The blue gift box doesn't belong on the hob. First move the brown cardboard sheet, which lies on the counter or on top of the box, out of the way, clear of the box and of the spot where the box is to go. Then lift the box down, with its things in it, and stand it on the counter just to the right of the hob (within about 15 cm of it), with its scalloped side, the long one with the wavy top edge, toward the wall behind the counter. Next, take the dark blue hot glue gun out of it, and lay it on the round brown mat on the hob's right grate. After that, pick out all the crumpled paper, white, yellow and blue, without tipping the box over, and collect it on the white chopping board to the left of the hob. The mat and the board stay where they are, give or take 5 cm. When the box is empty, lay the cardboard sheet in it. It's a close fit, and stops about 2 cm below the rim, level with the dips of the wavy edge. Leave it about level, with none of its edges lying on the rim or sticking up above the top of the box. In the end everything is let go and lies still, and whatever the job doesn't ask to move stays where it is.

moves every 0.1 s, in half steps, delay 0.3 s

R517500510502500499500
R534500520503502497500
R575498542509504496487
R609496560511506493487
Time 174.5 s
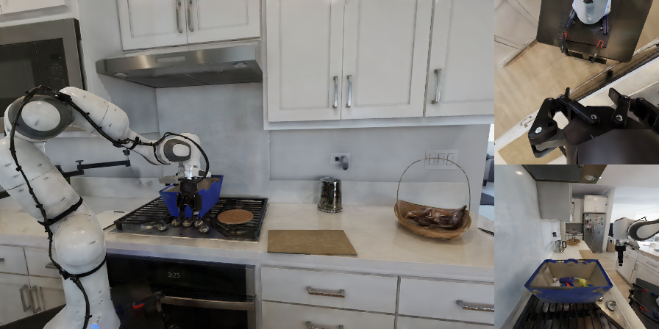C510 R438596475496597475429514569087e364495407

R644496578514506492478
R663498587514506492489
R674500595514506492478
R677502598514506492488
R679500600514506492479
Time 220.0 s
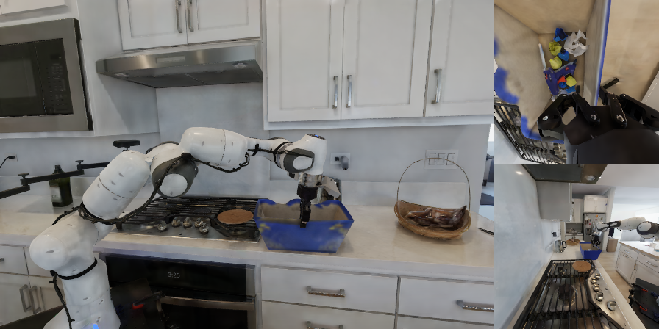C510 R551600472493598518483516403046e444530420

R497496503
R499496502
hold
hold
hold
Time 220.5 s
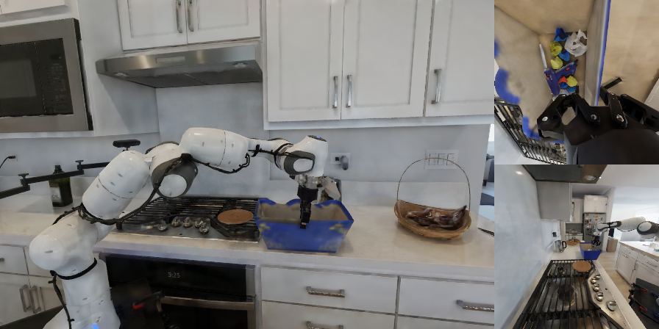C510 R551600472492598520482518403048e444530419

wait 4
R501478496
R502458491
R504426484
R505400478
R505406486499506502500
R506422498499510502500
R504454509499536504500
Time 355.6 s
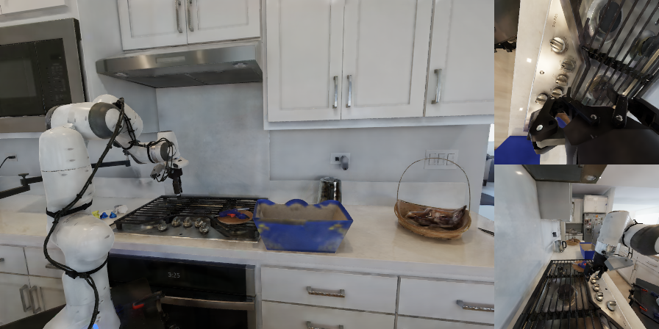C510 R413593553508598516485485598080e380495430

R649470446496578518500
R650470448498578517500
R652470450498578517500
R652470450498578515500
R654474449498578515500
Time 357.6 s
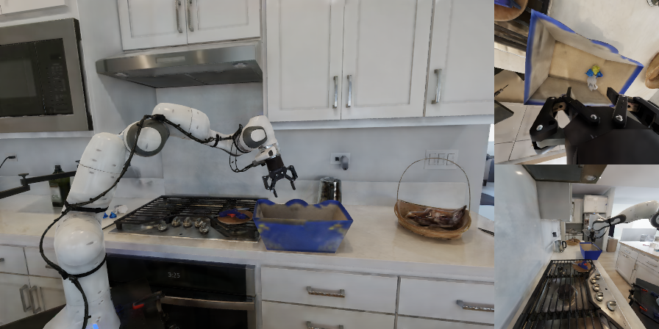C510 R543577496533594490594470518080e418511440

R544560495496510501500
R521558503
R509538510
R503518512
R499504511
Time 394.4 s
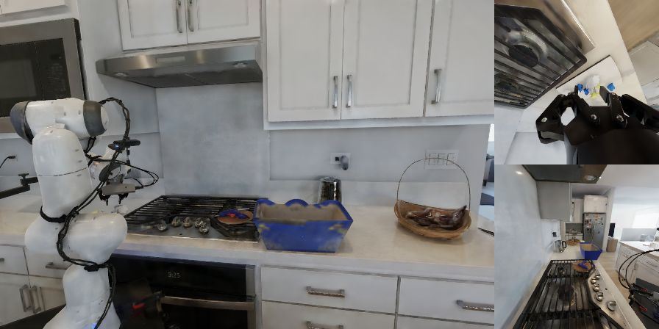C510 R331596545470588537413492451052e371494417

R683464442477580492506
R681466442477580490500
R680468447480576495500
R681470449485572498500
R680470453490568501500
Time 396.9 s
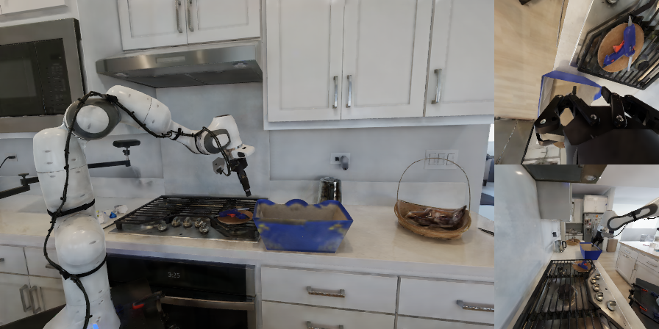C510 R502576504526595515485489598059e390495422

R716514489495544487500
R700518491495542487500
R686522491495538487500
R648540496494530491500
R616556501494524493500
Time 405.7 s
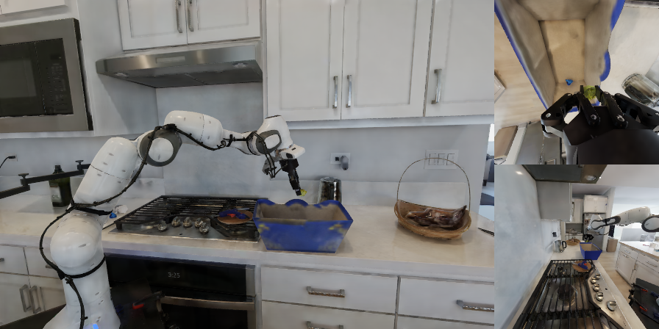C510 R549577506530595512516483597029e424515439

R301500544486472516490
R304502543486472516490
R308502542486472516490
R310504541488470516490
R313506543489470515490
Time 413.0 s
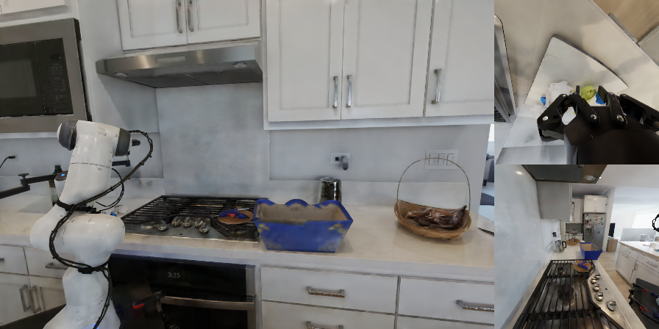C510 R282624551483585550405500467046e369507457

R582404458497508497500
R624432478493516496500
R656458494489524497500
R681472511485528500500
R693478520485532500500
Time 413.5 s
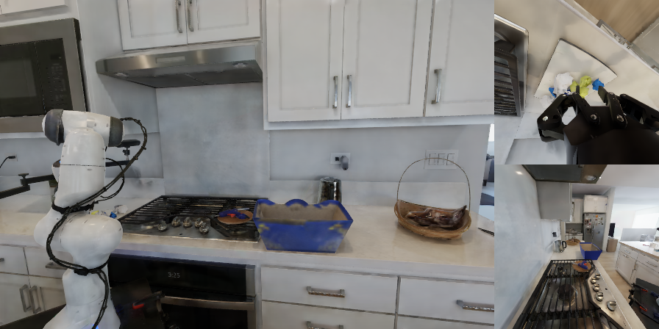C510 R288608545483587547404496473046e369500443

R694478524485534500505
R695478525483534498505
R690478525482534501505
R688478525480534501500
R684478522478534504500
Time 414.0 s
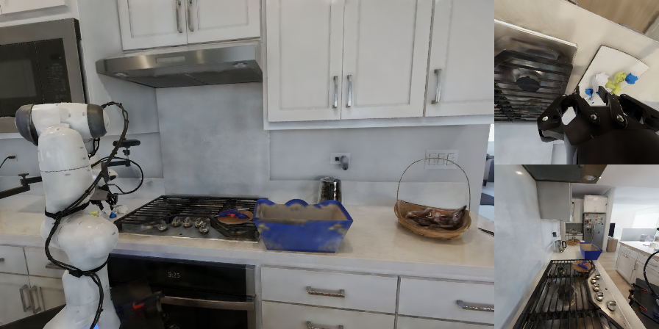C510 R319605548491591540400493494048e367495428

R680476523477534506500
R675474520477534508500
R674472518477534508500
R671474513476534510500
R670476511476534512500
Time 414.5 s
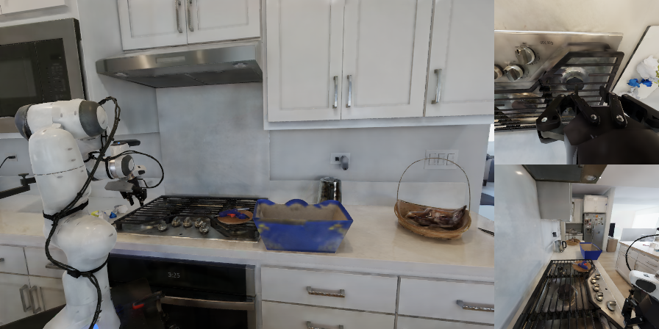C510 R356602552501595530402495521051e369495425

R671476507481538513505
R673478504487540512505
R673476496490544511500
R671476490494546508500
R671474482496548507500
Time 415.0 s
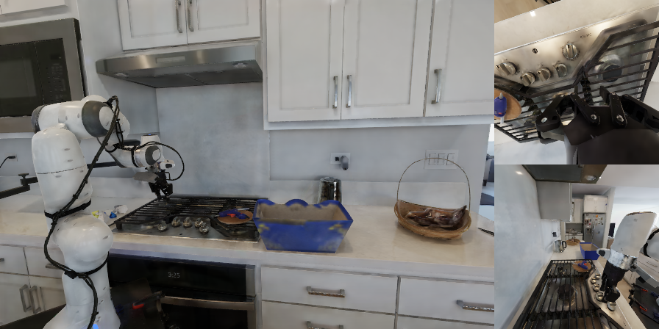C510 R395596552504599517413496549056e376495427

R671472476496548507500
R673470467496550507500
R672470463496550507500
R674470461496548507500
R672470461496548507500
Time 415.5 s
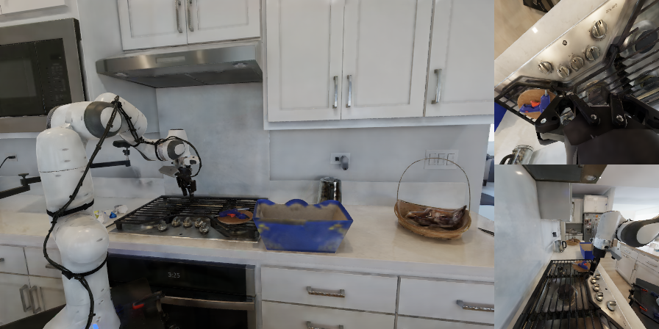C510 R425591547506599513430495571056e381495429

R674472461498548507500
R674474461498548507500
R676476460498548507500
R677480458496548509500
R679484457498542501500
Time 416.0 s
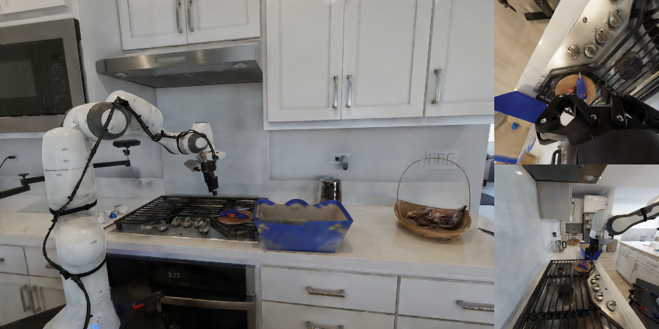C510 R458585536508599510457494590056e389496430

R680488455496536491500
R680494453495532483500
R677498450494530479500
R679500449496528476500
R685502449498526476500
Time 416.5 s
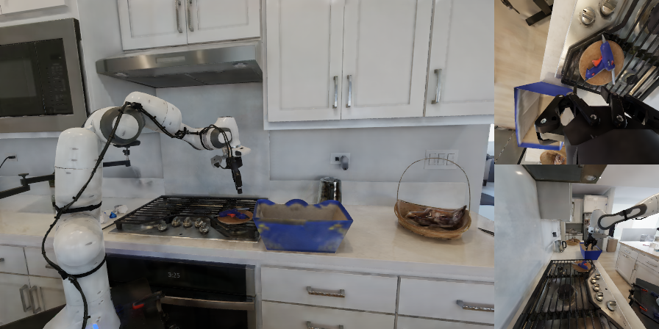C510 R491580523514599506485496599056e400499432

R689504448499526473500
R691506448499526473500
R691508446497526474500
R691508448497526474500
R679512455497524474500
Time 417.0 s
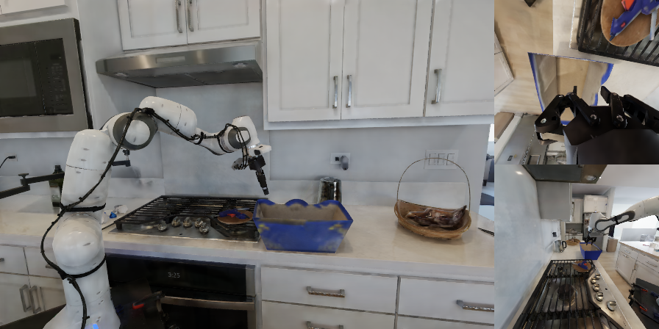C510 R523578509530595498504501600056e409504435

R665516461498522476500
R632538476499516482500
R604556487500510485500
R572564498500504492500
R547566504
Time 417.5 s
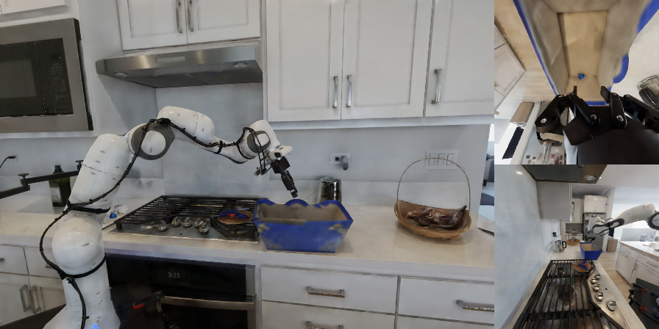C510 R552578496544589489522502598056e421512439

R531546508
R523526508
R519512508
R516506506
R516506504
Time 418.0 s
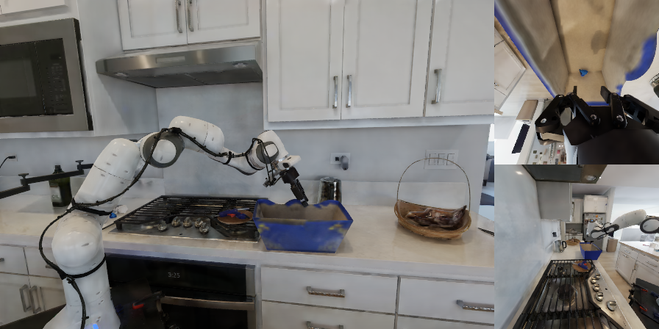C510 R561588495547587486525501597056e427519442

R514508505
R511510503
R509508502
R504504501
hold
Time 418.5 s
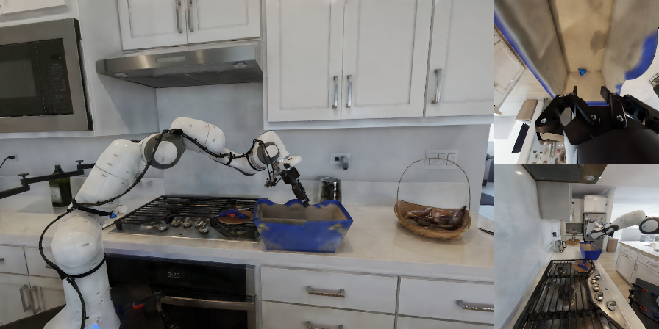C510 R563588495548587487525501597056e428520442

R498496501
R496496501
R494498502
R494500500
R495500497
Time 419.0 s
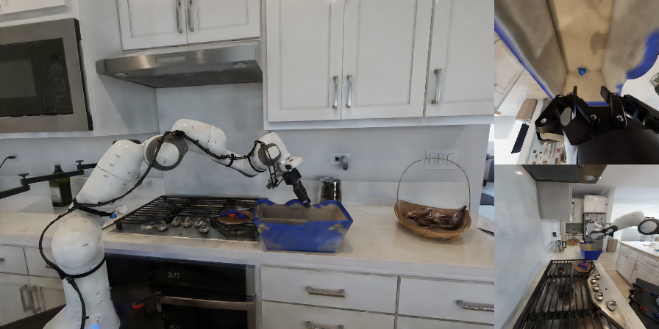C510 R564589495549586487525500597056e429521443

R495500497
R495500497
R495500497
R496500499
R496500499
R496500499
R495500497
R495500497
R495500497
R495500497
R503516495
R511532493498500501500
R528566489494500502500
R546592488490500503500
R561610490488500501500
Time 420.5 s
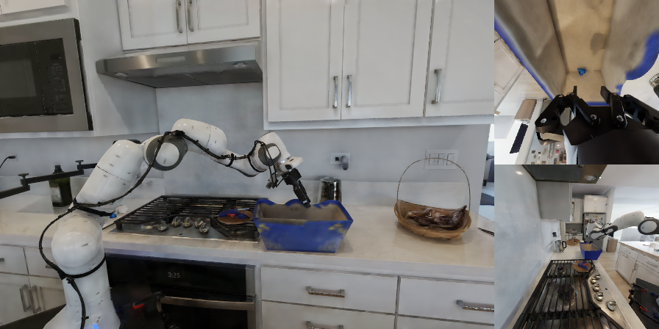C510 R564590495548587487525501597056e430522443

R575612493487500499500
R574594497491498496500
R569576503492498494500
R563562504494498493500
R559556505496498491500
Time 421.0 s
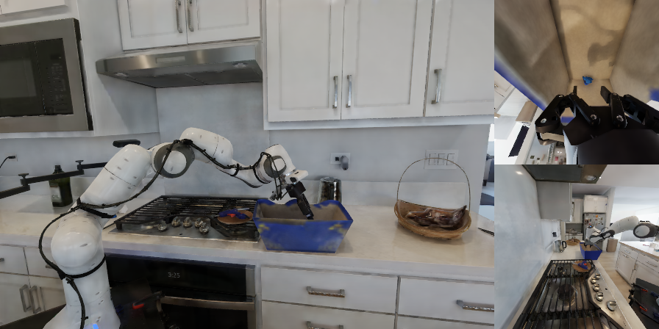C510 R567605491544588482525507597056e435528444

R557552504497498490500
R556552502498498492500
R556550500498498492500
R556550500498498492500
R552546501498496492500
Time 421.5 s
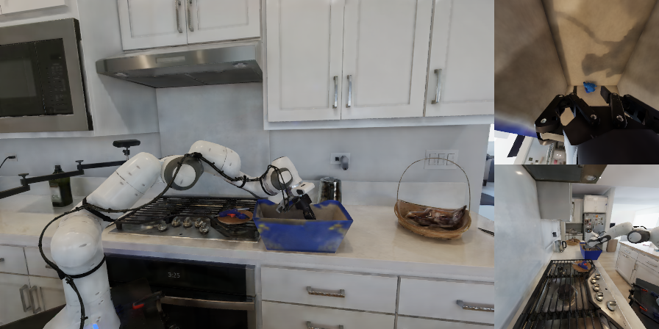C510 R573618490543588480525509596056e441539447

R549544504500496492500
R541530508500496492500
R534518510500498492500
R528508511500498494500
R524502512500498494500
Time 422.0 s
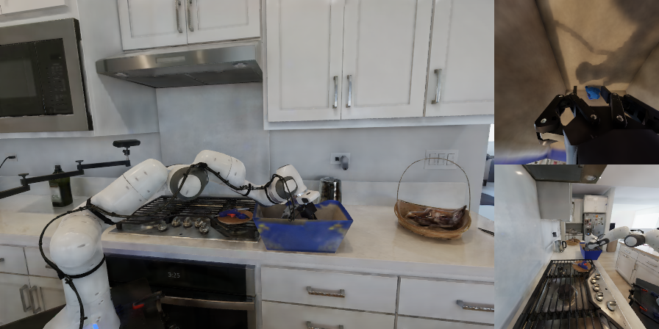C510 R578626488544588480525510596056e445547447

R521502511498498494460
R519504509498498494460
R517506508499498496460
R512504507499498496460
R508500506499498496467
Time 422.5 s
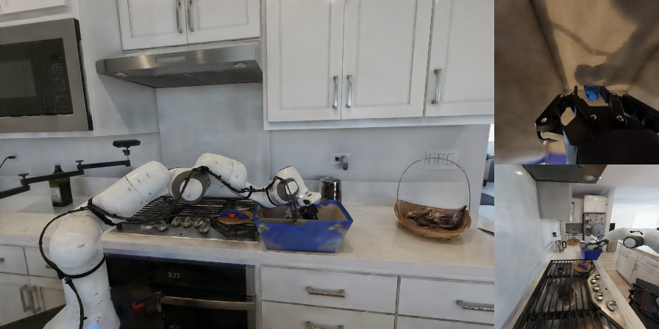C510 R580627488545587480525509596043e446550447

R503498505499500498477
R501496504499500498479
R501496502500500500479
R498498499500500500479
hold
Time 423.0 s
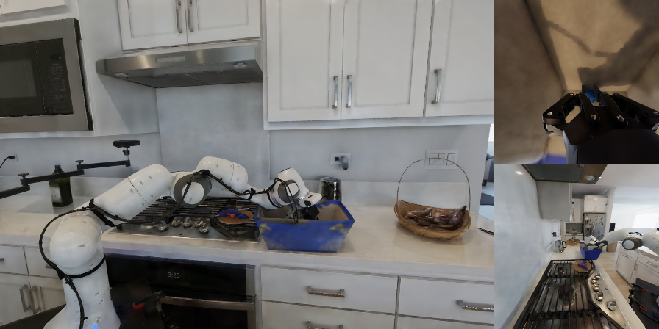C510 R582628489546586480524509597021e446553448

R497500497
hold
hold
hold
hold
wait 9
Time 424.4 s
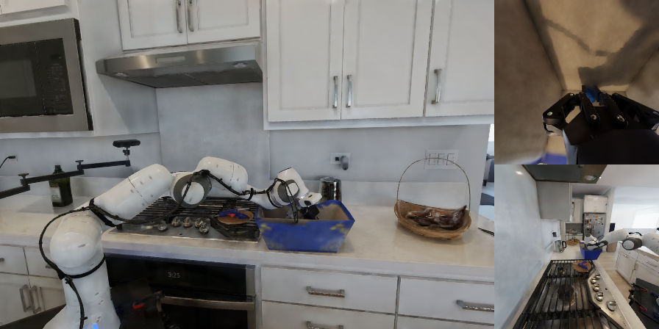C510 R582628489547586480524509597020e446553448

hold
hold
hold
hold
hold
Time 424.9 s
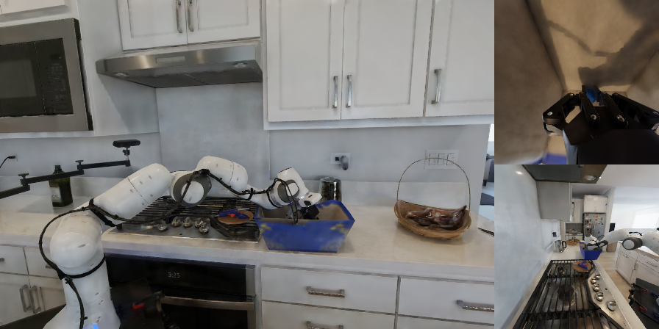C510 R582627489547586480524510597020e446551448

hold
R491482506
R482464509
R469438514
R457418517
R449386518
R443364511
R439342506
R436328502497504505490
R431338504497502505490
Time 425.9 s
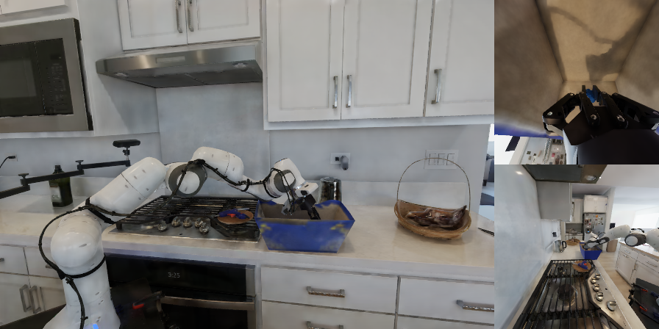C510 R579614492548586482523508597020e442543448

R427352507498500507490
R410392511501494510490
R396424515504488514490
R362462519505482519490
R334488521508476523490
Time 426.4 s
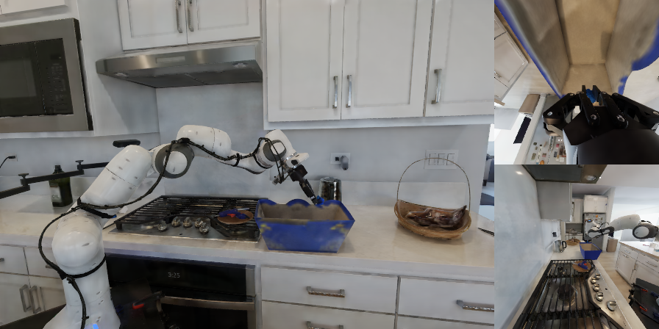C510 R570583494549585481525507597020e433527445

R308500523510472524490
R296506525512470524490
R291506522512468522490
R290506520514468521490
R293504521513468519490
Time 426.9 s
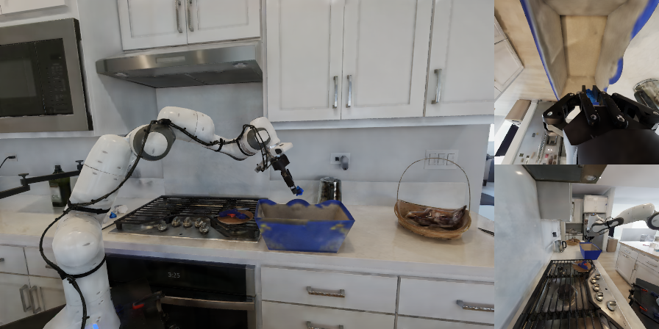C510 R546575500542590491513504599020e419511439

R296504520515468519490
R301502523515468519490
R306502524515468519490
R309502527514464513490
R311502529511460510490
